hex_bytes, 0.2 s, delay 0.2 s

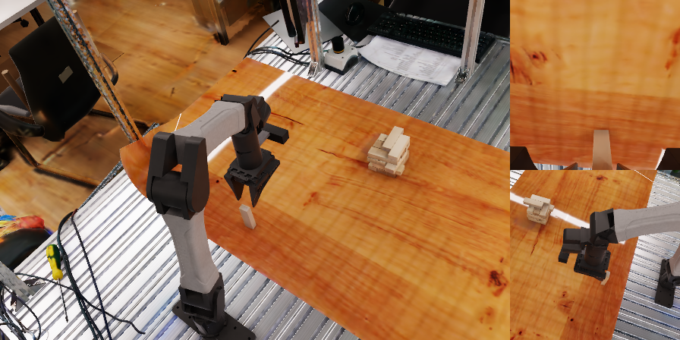R -204 919 722, -4 100 -4, 83 1 -56, 43. Camera 1002, -15 74 65, 98 19 0

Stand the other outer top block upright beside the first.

8BC8BD7E58109B18056E5
